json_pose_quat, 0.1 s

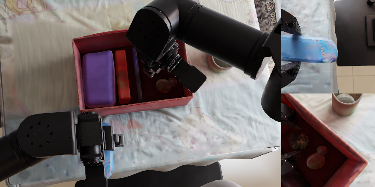R 471 -75 44, 13 -14 -98, -64 74 -19, 54. L 269 117 40, -2 1 -100, 6 100 1, 61. Camera 200 24 1014, 19 -3 -98, -14 -99 0
{"right": {"position": [0.471, -0.075, 0.044], "rotation": [0.035, -0.348, 0.932, -0.091], "gripper": 0.054}, "left": {"position": [0.269, 0.117, 0.040], "rotation": [0.009, -0.029, -1.000, -0.006], "gripper": 0.061}}

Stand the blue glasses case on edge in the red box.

{"right": {"position": [0.465, -0.071, 0.088], "rotation": [0.035, -0.319, 0.946, -0.044]}, "left": {"position": [0.275, 0.115, 0.109], "rotation": [-0.001, -0.030, -1.000, -0.001], "gripper": 0.047}}
